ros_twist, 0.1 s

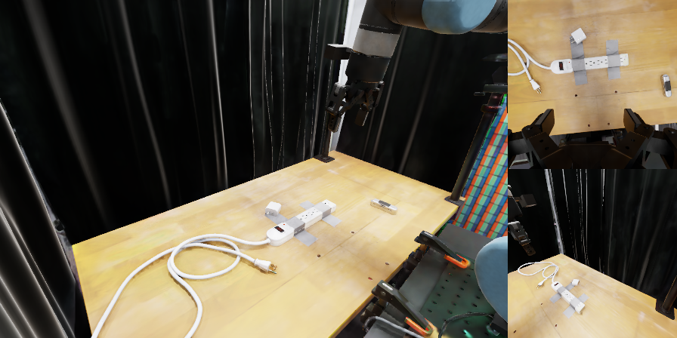R 419 0 349, 17 -2 -98, -11 -99 1, 85. Camera 109 530 515, 69 -57 -44, -63 -78 1

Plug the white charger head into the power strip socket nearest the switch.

twist: {linear: {x: 0.043, y: 0.002, z: -0.036}, angular: {x: 0.00, y: -0.09, z: 0.30}}
gripper: {position: 0.085}
